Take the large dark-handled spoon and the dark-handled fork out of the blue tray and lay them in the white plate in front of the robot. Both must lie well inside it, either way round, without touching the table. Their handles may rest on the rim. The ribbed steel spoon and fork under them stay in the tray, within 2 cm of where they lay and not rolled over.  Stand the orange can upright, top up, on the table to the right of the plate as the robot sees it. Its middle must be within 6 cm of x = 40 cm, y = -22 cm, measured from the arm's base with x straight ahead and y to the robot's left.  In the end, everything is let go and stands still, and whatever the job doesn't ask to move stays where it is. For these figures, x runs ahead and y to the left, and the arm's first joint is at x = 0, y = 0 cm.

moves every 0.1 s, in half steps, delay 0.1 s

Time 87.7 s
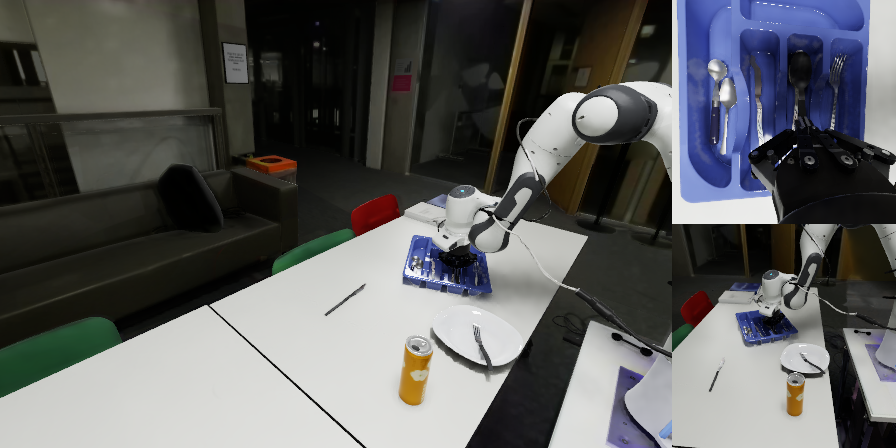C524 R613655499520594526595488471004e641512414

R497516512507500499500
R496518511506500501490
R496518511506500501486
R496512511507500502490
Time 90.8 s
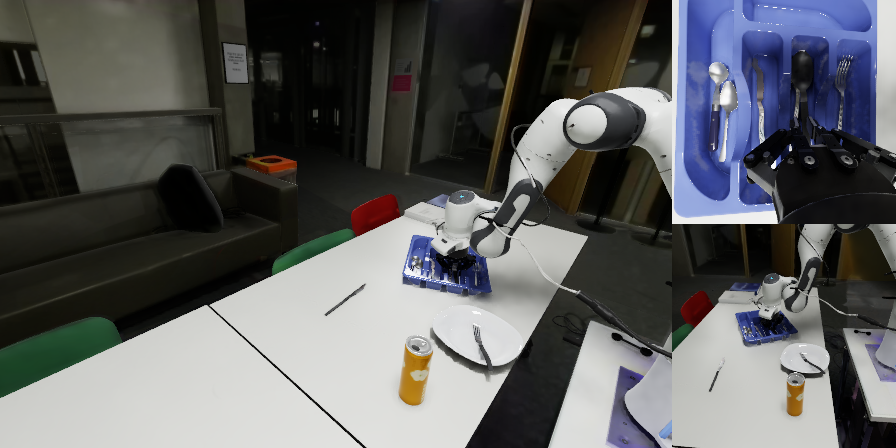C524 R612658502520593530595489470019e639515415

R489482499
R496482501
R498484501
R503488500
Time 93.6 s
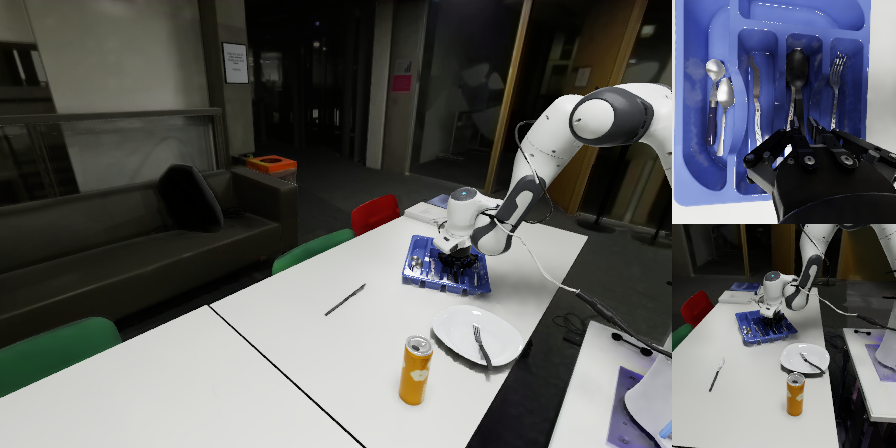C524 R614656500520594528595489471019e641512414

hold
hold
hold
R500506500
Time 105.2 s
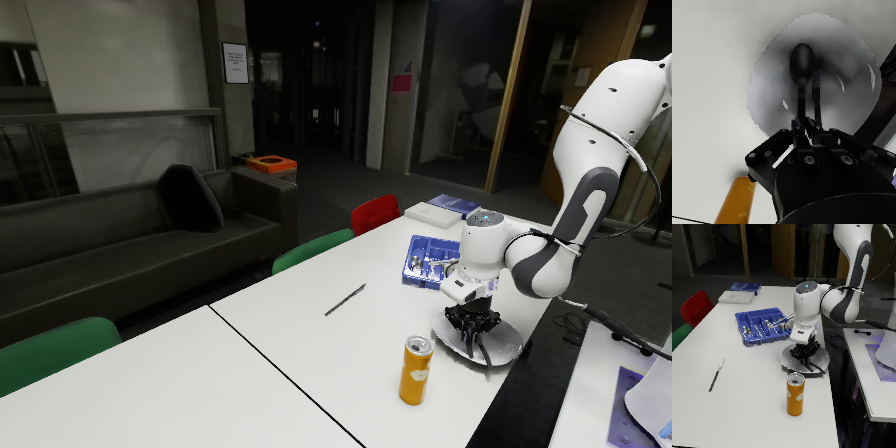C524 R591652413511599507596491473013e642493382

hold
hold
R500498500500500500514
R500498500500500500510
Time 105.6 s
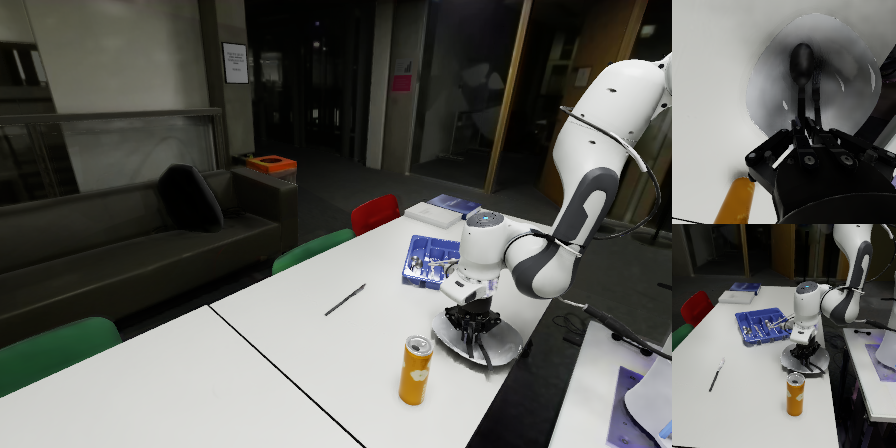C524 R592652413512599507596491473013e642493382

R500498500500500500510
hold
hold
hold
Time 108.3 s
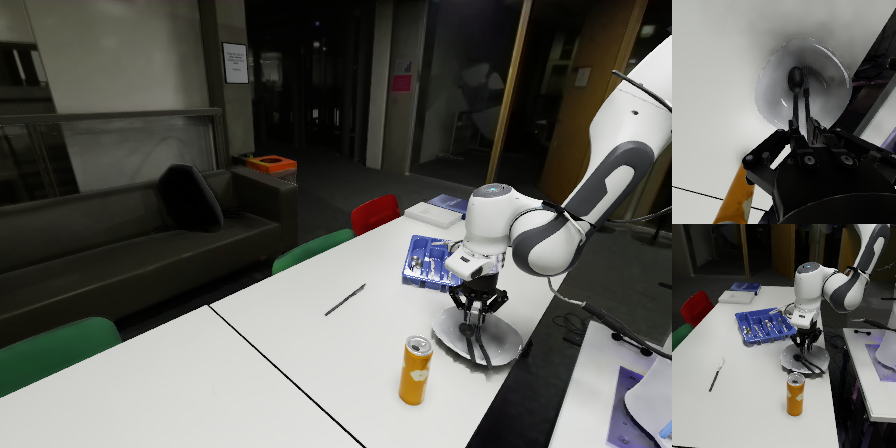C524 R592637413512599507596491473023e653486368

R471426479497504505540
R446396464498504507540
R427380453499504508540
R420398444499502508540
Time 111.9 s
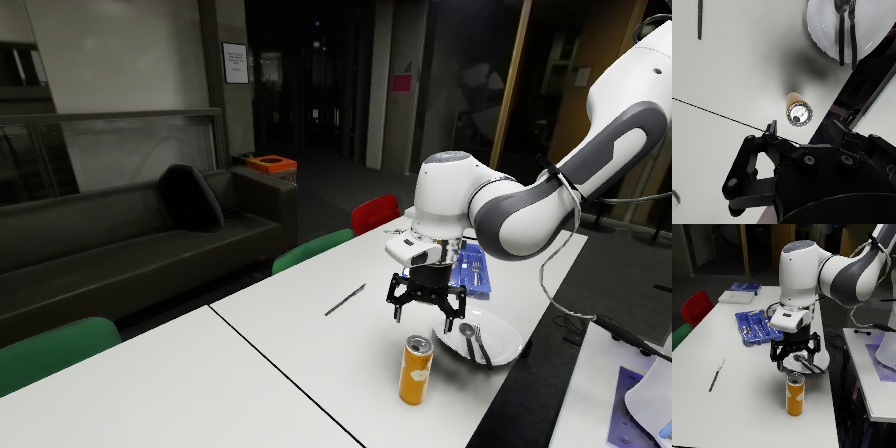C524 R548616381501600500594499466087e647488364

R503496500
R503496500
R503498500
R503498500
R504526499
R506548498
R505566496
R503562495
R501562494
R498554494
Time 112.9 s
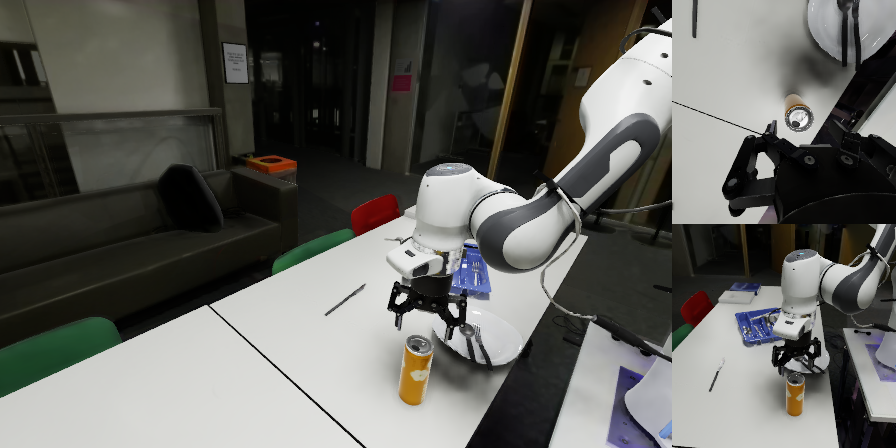C524 R549621381501600501594499467087e645488366

R498550494
R498546494
R498542494
R498538494
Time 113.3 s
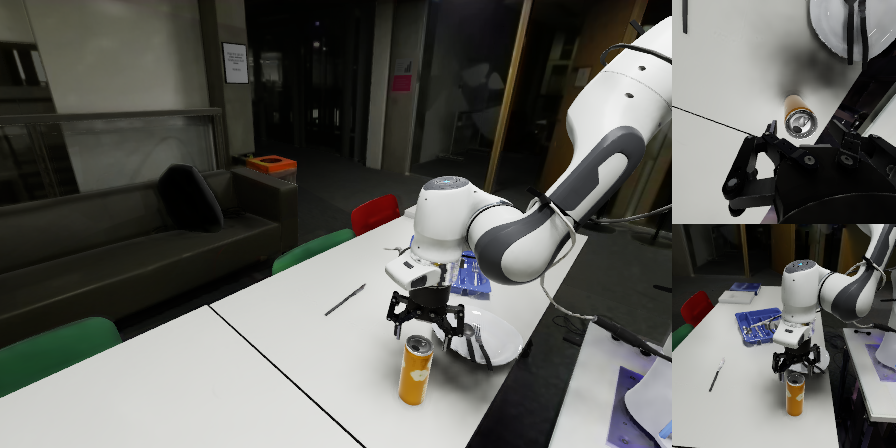C524 R549627381501600501594499467087e642490368

R498536494
R499534493
R501532494
R501526494
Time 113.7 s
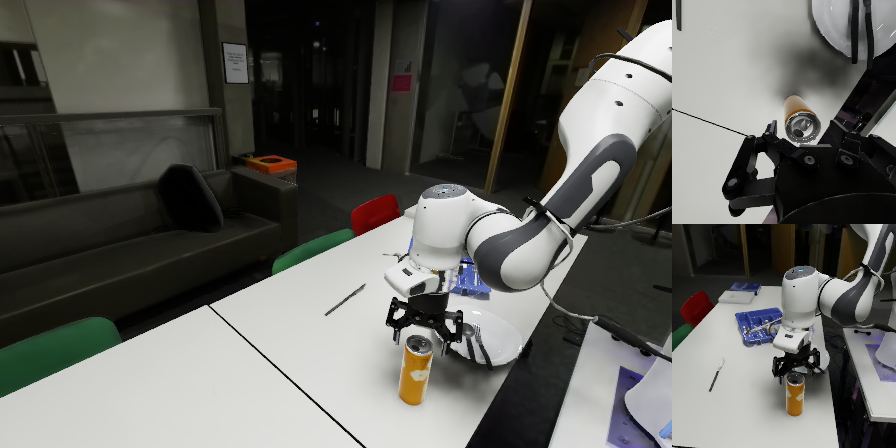C524 R549630380501600501594499467087e640491370

R499522496
R499518496
R499514496
R499514496
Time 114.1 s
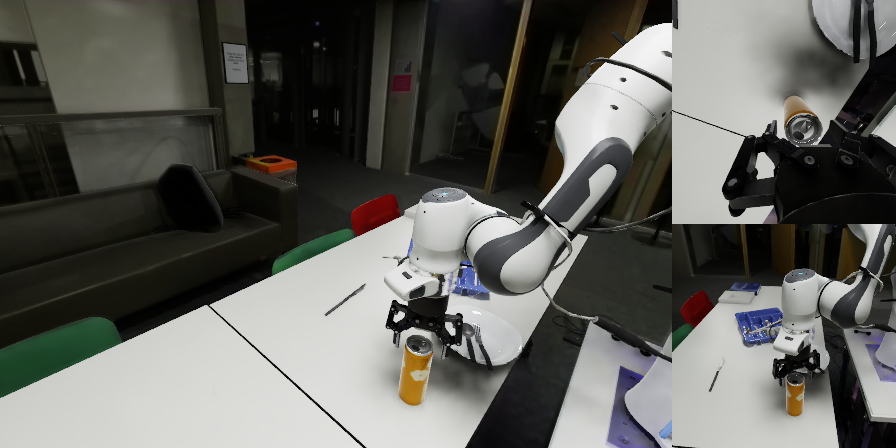C524 R549632380501600501594499467087e638491371

R499514496
R501512494
R500510497
R502504499
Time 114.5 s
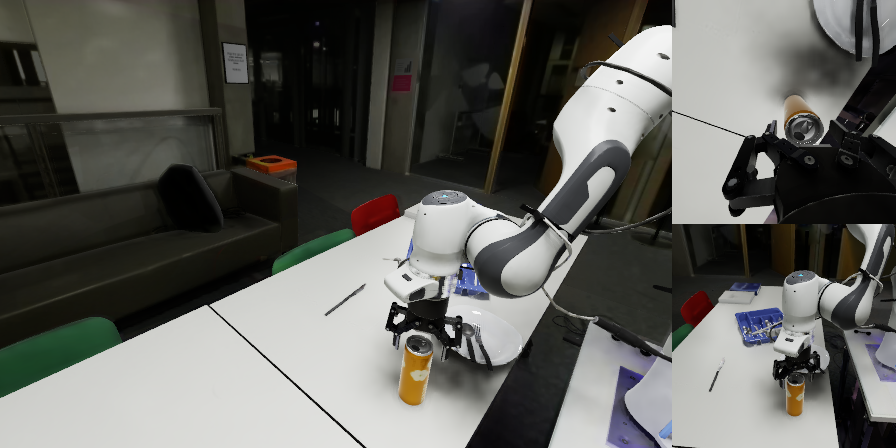C524 R549633380501600500594499466087e638492371

hold
hold
hold
hold
R500498500500502500460
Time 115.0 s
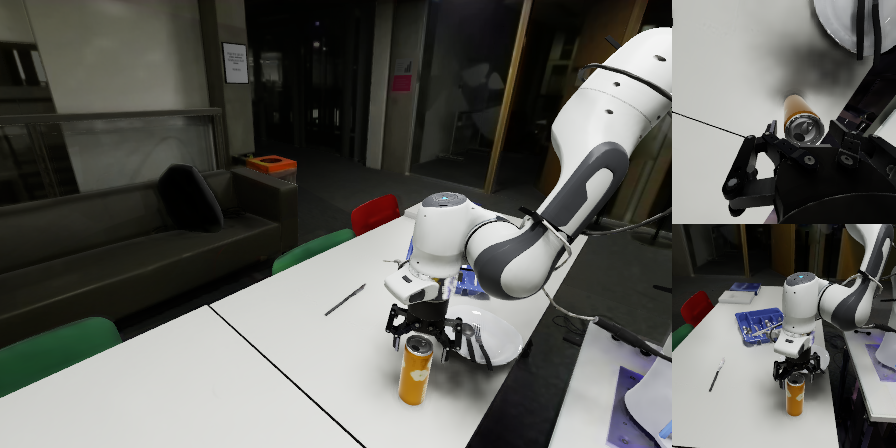C524 R549634380501600500594499466087e637492371

R500498500500502500460
R500498500500502500460
R500498500500500500460
R500498500500500500460
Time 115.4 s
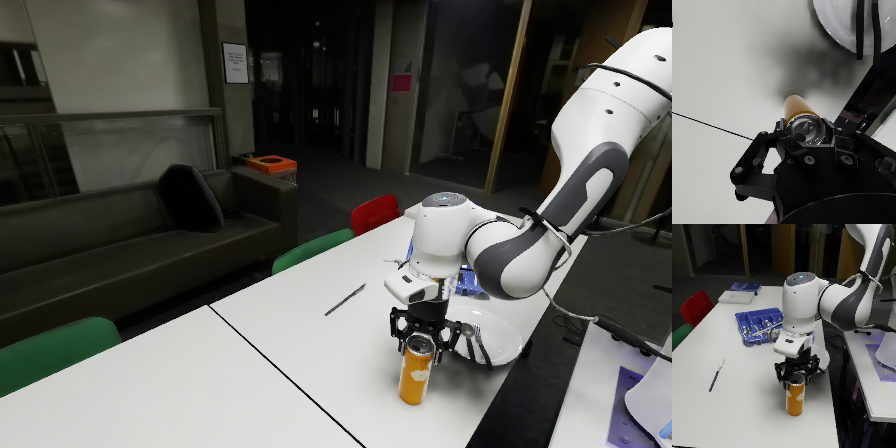C524 R549634380501600500594499466061e637492371

R500498500500500500460
R500498500500500500460
R500498500500500500460
hold
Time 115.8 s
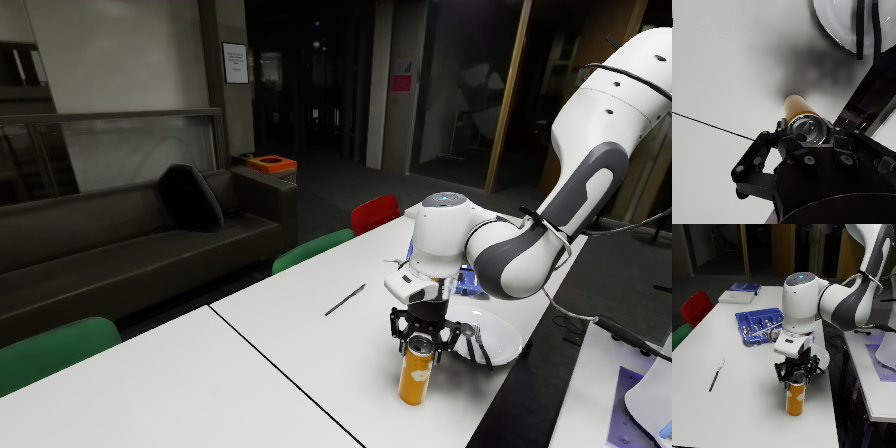C524 R549634380501600500594499466059e637492371

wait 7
R501452502
R502404503
R529376523
R551364542
R571398558
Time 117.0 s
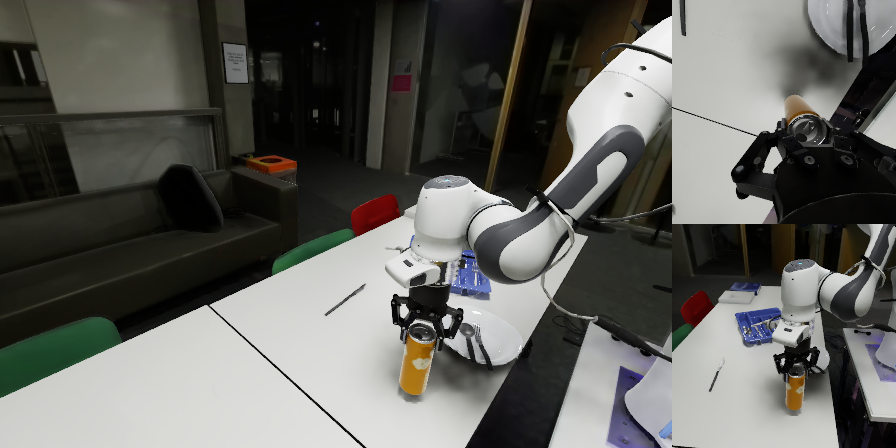C524 R550624381500600499593500464059e644489367

R588440566
R594478568
R574498549
R570502547
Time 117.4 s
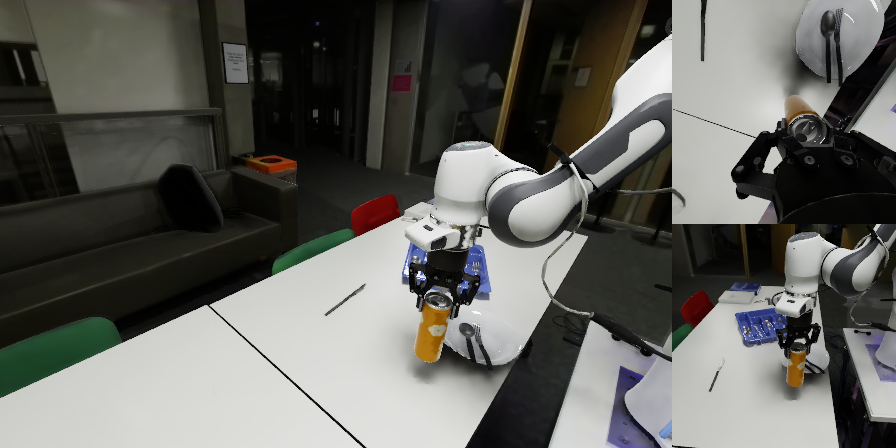C524 R560613391500600501593500464059e656485359

R567502549
R573500557
R558498548
R561496549
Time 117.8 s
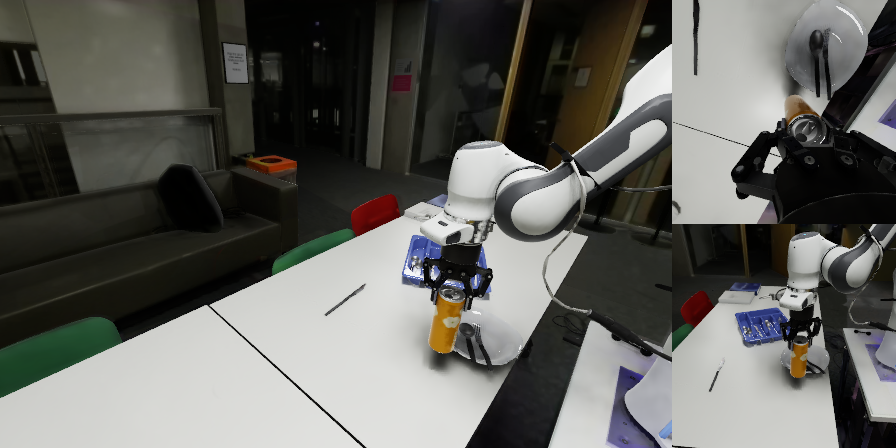C524 R569614398501600500593499464059e660485357

R564496552
R571496558
R557496547
R558498548
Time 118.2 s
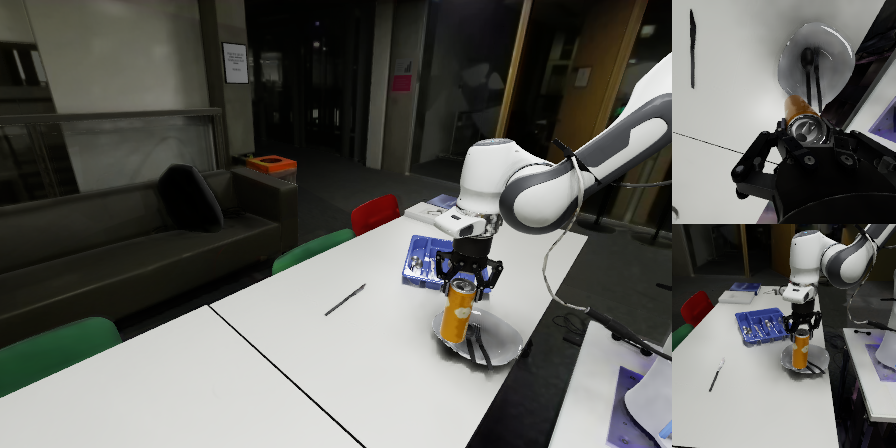C524 R578614406501600500593499464059e664484356

R561498551
R567498559
R556498548
R558498551
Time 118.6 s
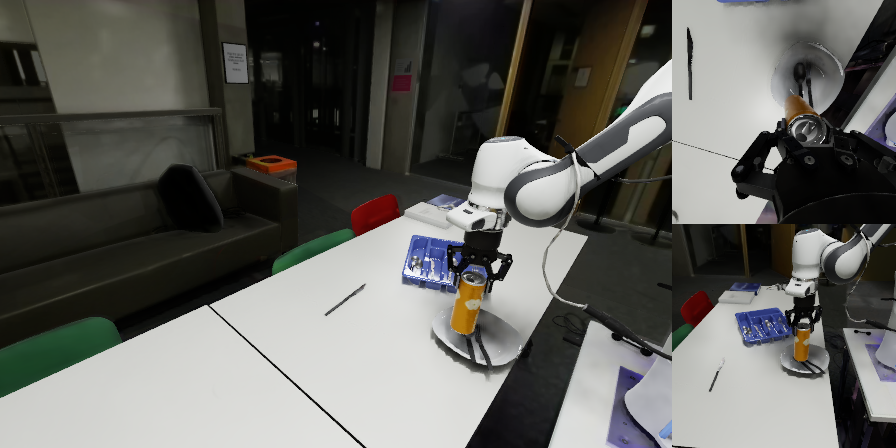C524 R587614414501600500593499464059e667484355

R561498554
R570498562
R556500552
R562500556
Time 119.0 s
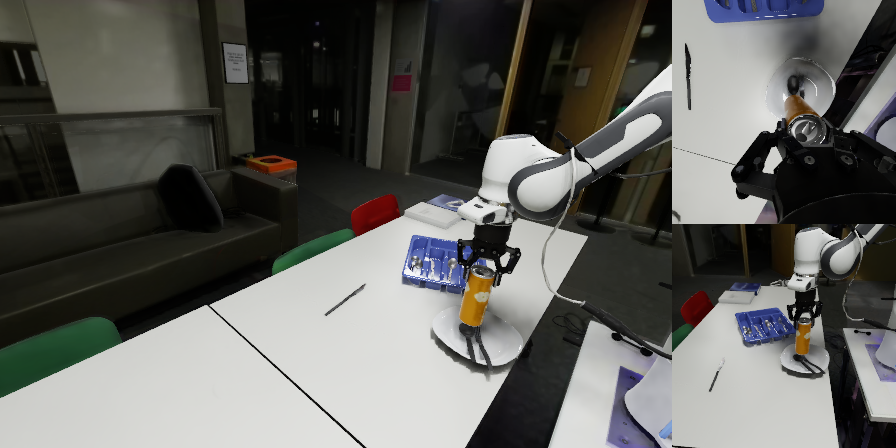C524 R595613421500600499593499464059e669484354

R564500559
R573500567
R559500555
R560500557e511500511
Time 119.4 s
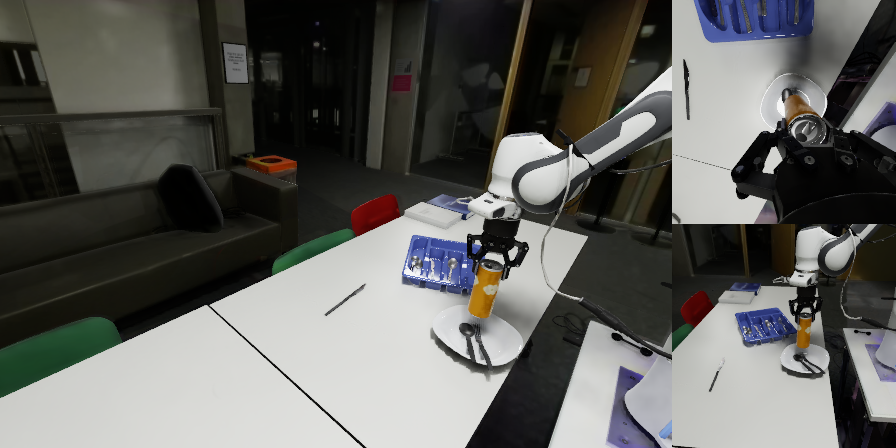C524 R604613429500600499593499464059e670484355

R564500559e511500514
R570500567
R554502552
R556502555
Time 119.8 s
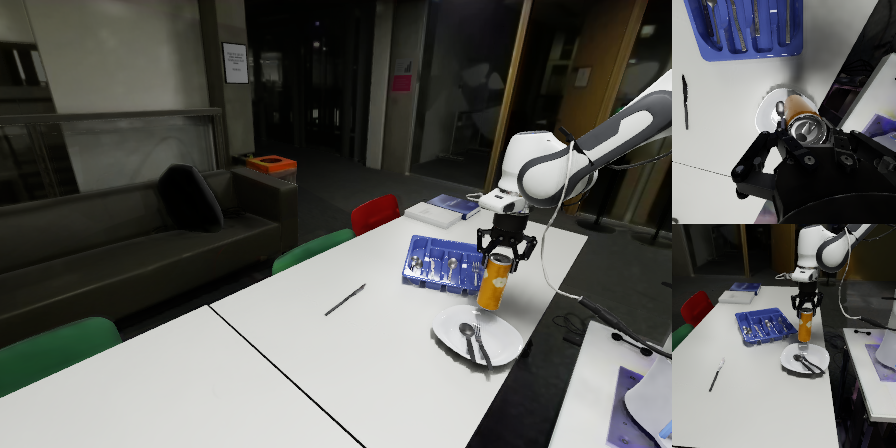C524 R613613437500600499593500463059e672484356

R558502561
R570502572
R557502562
R559504568
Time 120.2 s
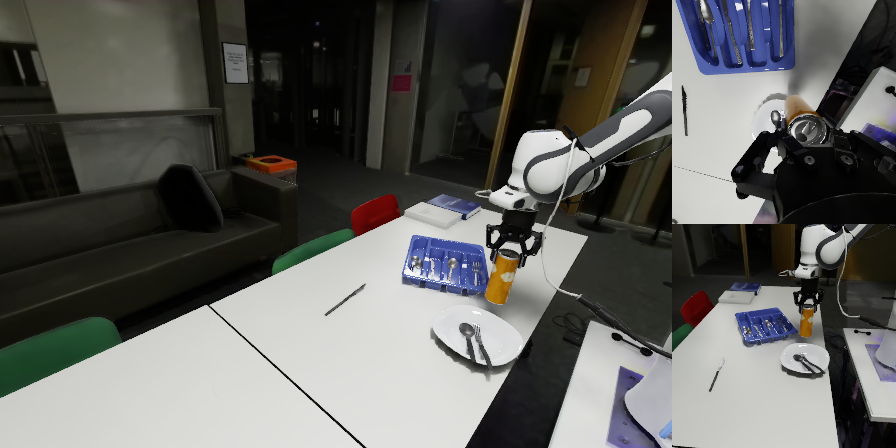C524 R621613443499600500593500464059e673484357

R560506573
R567508582
R556508571
R554526569
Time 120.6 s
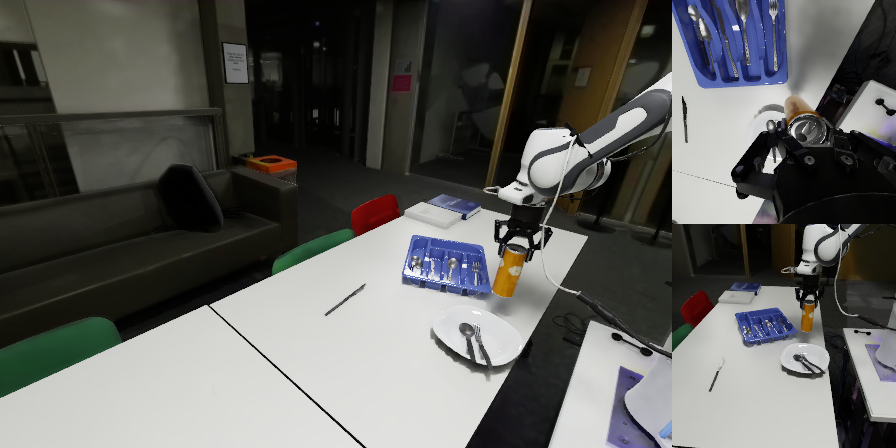C524 R630613451499600500593501464059e673484359

R554542569
R559554571499494496490
R547546560499496496490
R534556547
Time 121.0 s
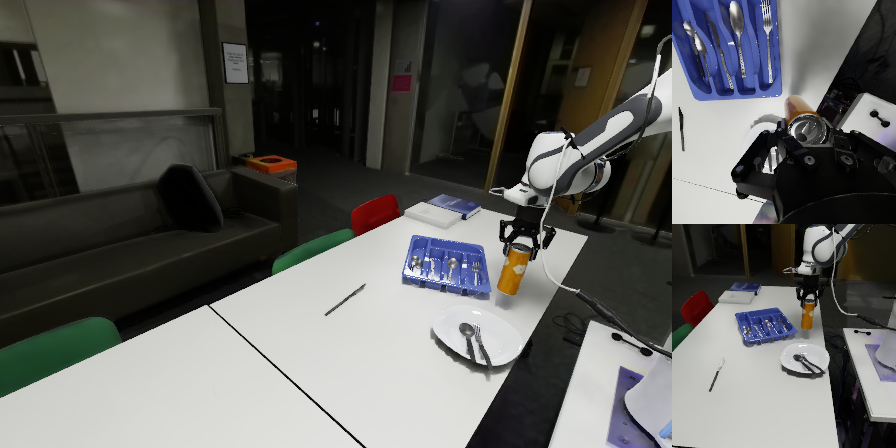C524 R637616458499600500593501464059e671484365

R517560535
R511562527
R509560524
R508550519
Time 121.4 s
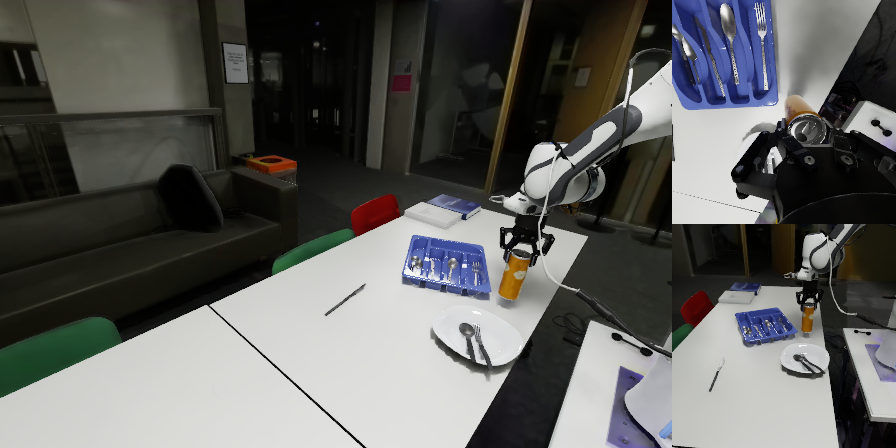C524 R640623461500600501593500464059e667485372

R506542518
R506534518
R504530518
R504528518
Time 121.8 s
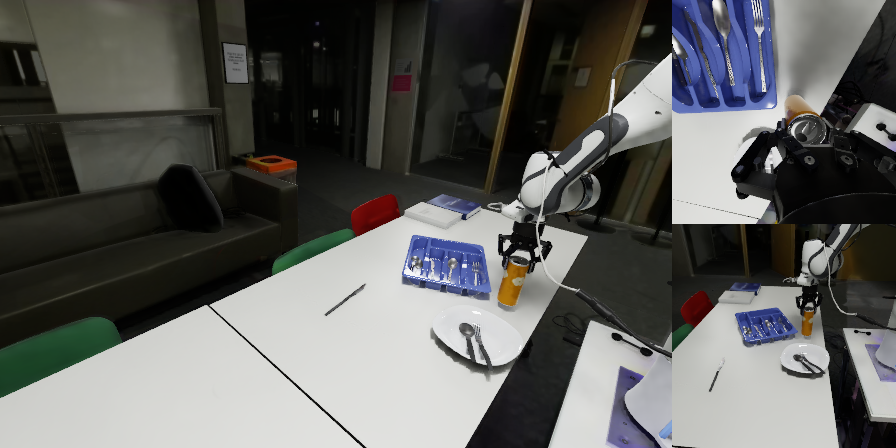C524 R641629461501600500593499464059e665486377

R504528515
R504530515
R504526515
R503522513
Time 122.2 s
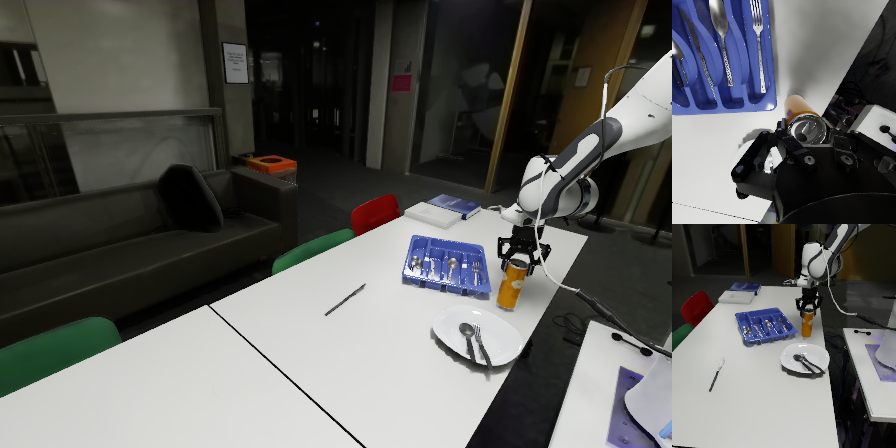C524 R641631462501600500593499464059e663487379

R503516513
R501512514
R501510514
R501508514
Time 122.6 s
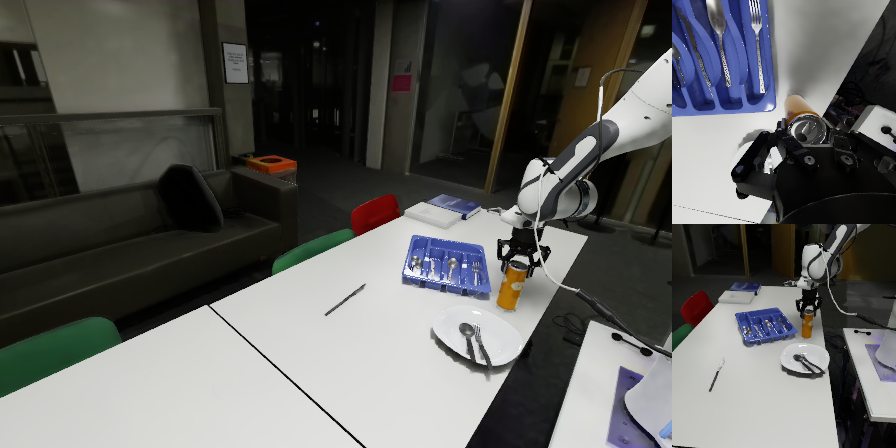C524 R641633462501600500593499464059e663487380

R501508512
R503508510
R502504506
R502502503
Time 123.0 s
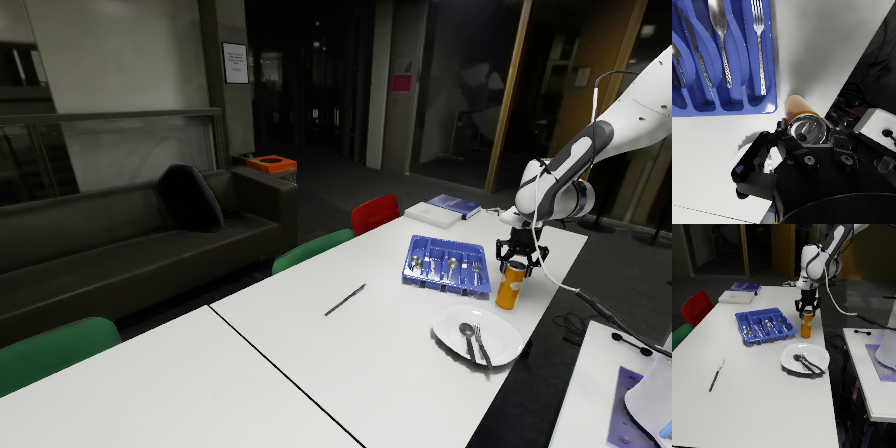C524 R641634463501600500594500465059e662488382

hold
hold
R498496497
R498498497
R498498497
R498498497
R498498497
R498498497
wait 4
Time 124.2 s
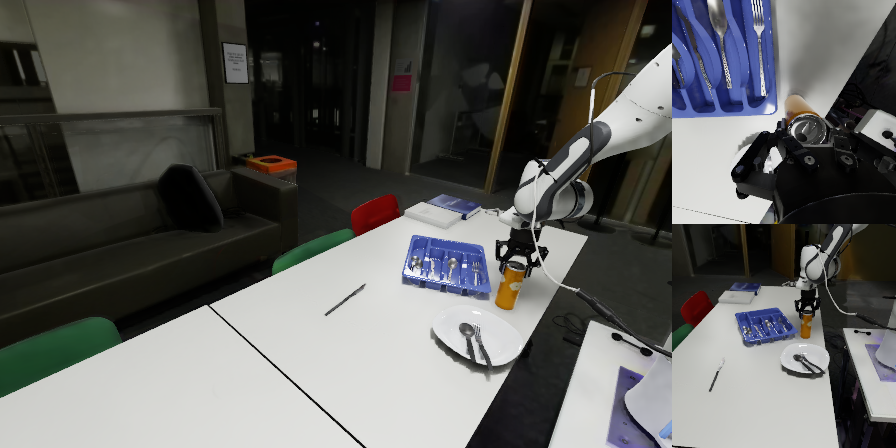C524 R641634464501600500594499466059e662488383

R502496499500500500528
R500496497500500500528
R500498497500500500528
R500498497498500501520
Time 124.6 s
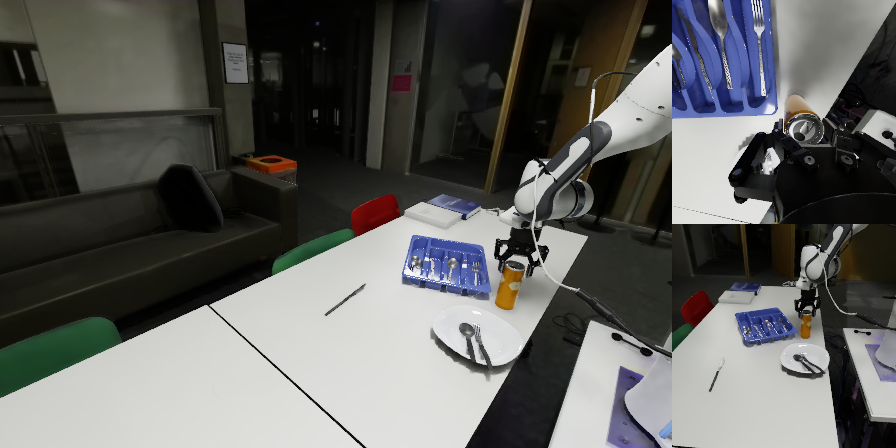C524 R641634464500600500594500465072e662488382

R502502496498500501510
R502504493
R502504493
R501504494
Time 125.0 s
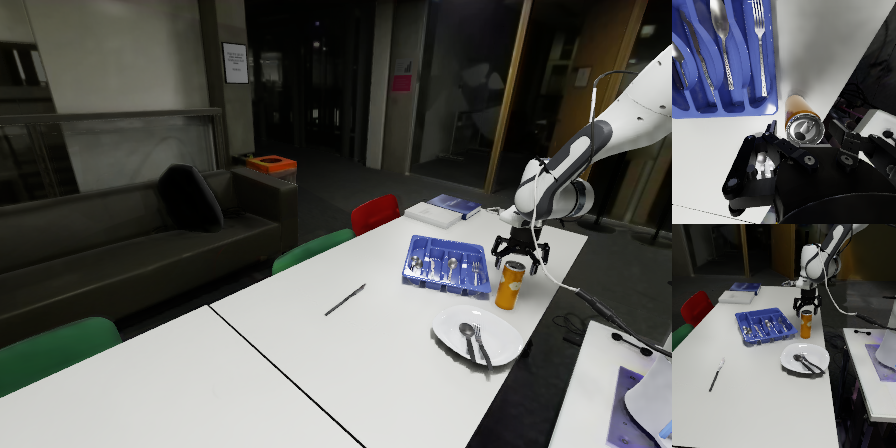C524 R641633464500600500594500465087e662488382

R500502497
hold
hold
hold
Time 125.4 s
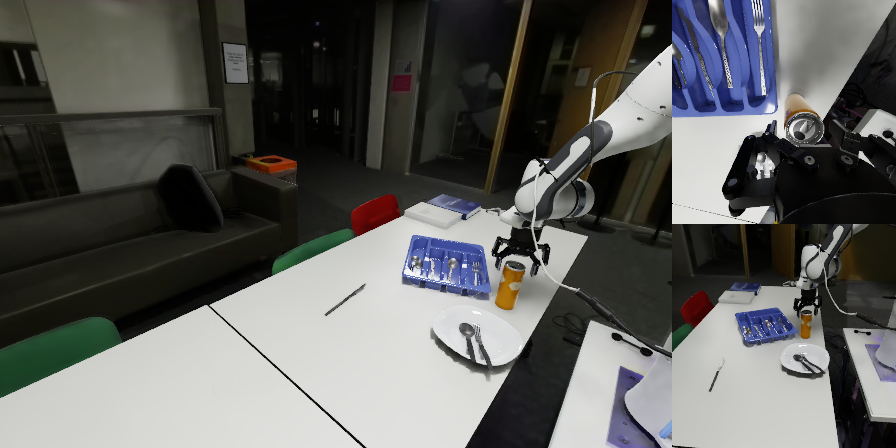C524 R641634463500600500594500465087e662488382

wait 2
R500456500
R500410500
R501368502
R502338506
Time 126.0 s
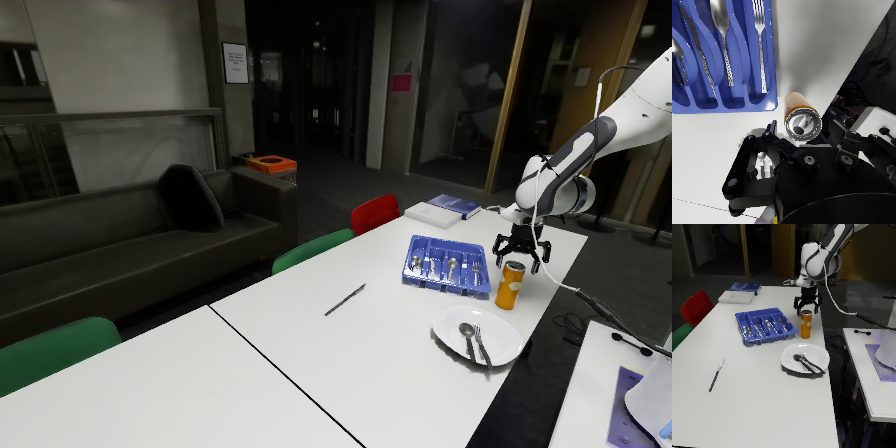C524 R640629463499600498594500466087e664487378

R507374505
R507422502505504496500
R508468501503504495500
R508498501501504494500
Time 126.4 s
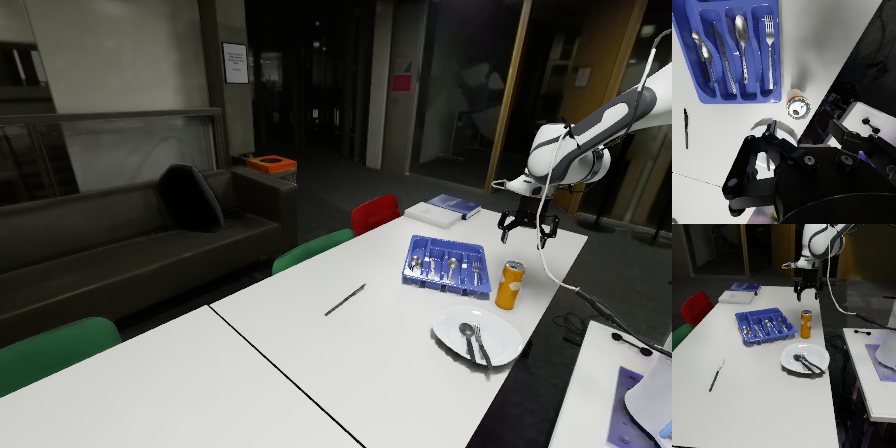C524 R640611463497600500594502467087e671484366

R507508502499504493500
R507508502499504493500
R505506503501502494500
R502506506
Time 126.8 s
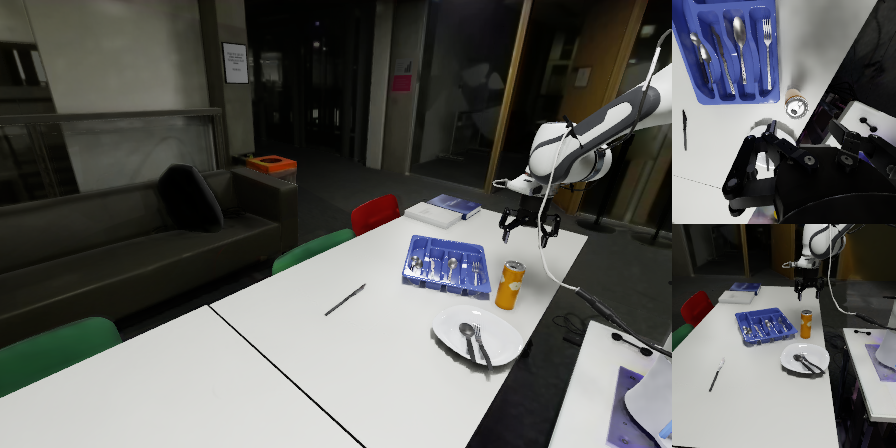C524 R641611463499600500594501466087e671484365

R499502506
R499500506
R498498507
R498498507
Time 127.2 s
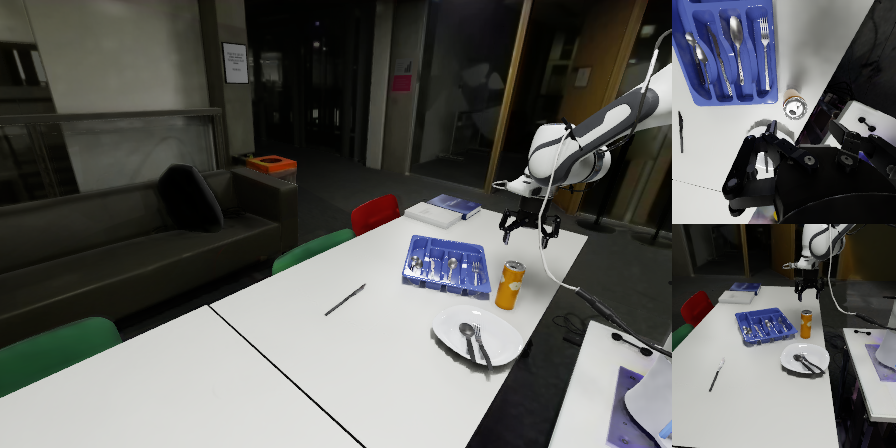C524 R641611463500600499594499466087e671484366

R498498507
R497498505
R497500505
R498500504
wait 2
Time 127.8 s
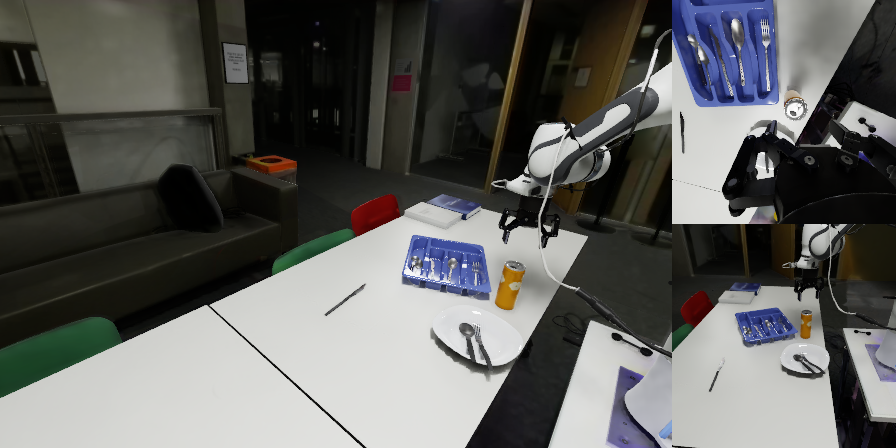C524 R641611463500600500594500466087e671484366

hold
hold
hold
hold
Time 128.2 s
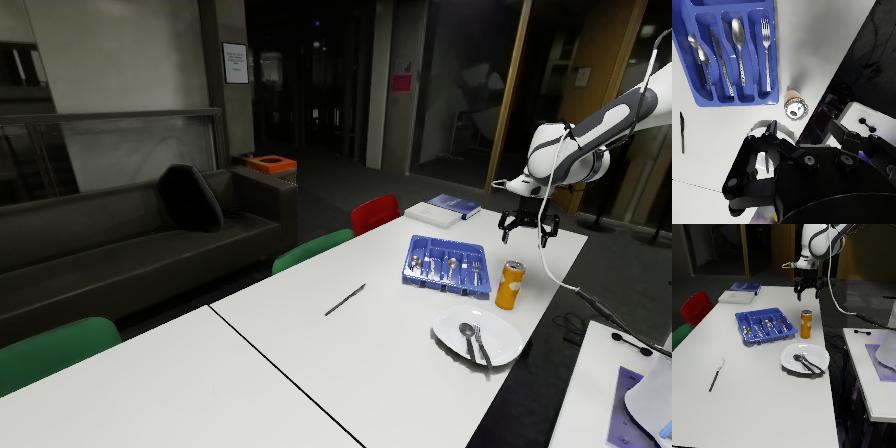C524 R641611463500600500594500466087e671484366

hold
hold
hold
hold
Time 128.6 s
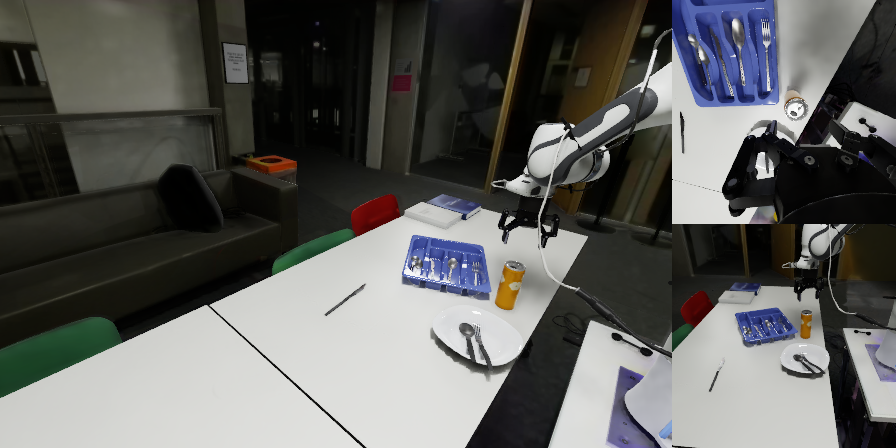C524 R641611463500600500594500466087e671484366

done
